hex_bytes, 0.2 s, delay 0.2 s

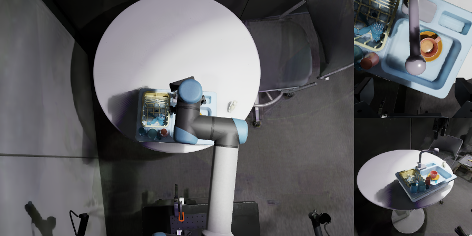R 40 1109 207, 0 100 0, 95 0 32, 85. Camera 1475, 0 99 15, 100 0 0

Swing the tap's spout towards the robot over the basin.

done
